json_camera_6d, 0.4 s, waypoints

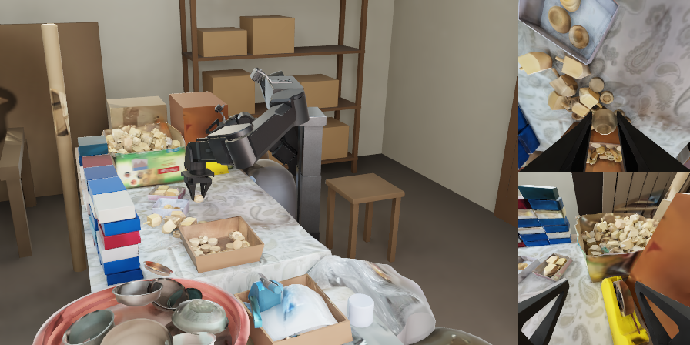R -217 -162 2253, -93 38 5, -10 -37 92, 99. L -215 84 1846, -3 95 32, 88 -12 45, 35. Base. Camera 816, 0 -94 -34
{"right": {"position": [-0.217, -0.162, 2.253], "rotation": [-0.366, -0.851, -0.377, -0.102, -0.366, 0.925], "gripper": 0.099}, "left": {"position": [-0.215, 0.084, 1.846], "rotation": [-0.468, -0.303, 0.830, 0.883, -0.123, 0.453], "gripper": 0.035}, "base": [0.000, 0.000, 0.000]}

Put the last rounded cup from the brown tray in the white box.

{"right": {"position": [-0.217, -0.162, 2.253], "rotation": [-0.364, -0.851, -0.378, -0.103, -0.367, 0.925], "gripper": 0.099}, "left": {"position": [-0.258, 0.062, 1.909], "rotation": [-0.045, -0.351, 0.935, 0.998, 0.015, 0.054], "gripper": 0.028}, "base": [0.000, 0.000, 0.000]}
